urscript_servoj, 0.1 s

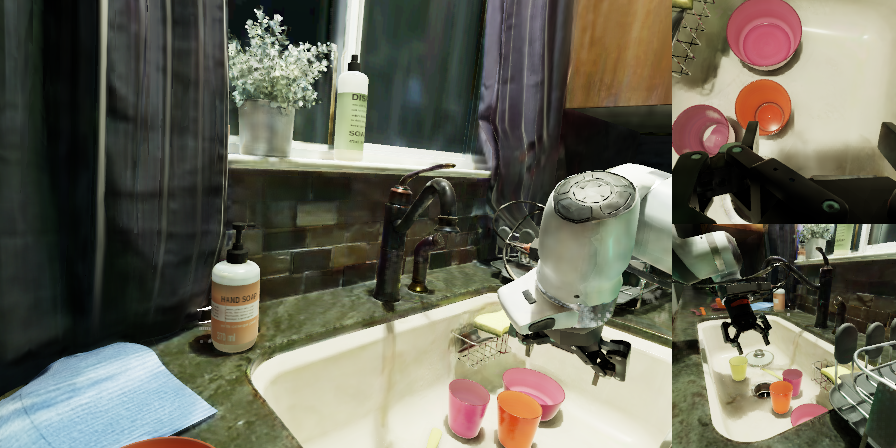R joints 7 1 9 -160 -70 142 -25, 350 7 -12, 20 -54 -82, -96 -26 -6, 88. Camera 122 615 287, 81 -56 -18, -55 -83 8
servoj([0.1178, 0.0226, 0.1590, -2.7968, -1.2220, 2.4801, -0.4329])
rq_move(0)

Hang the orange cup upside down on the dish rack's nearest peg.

servoj([0.1096, 0.1349, 0.1492, -2.7810, -1.5513, 2.4867, -0.3169])
